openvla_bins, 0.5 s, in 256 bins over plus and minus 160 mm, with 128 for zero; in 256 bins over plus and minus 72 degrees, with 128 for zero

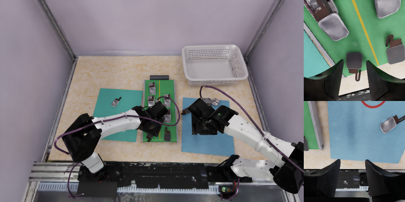R 229 141 878, 4 15 99, 100 -1 -4, 54. L 0 153 963, 19 21 96, 90 36 -26, 46. Camera 954, -3 -51 -86

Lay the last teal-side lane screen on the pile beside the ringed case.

127 127 127 128 128 128 158 128 131 129 128 128 129 124
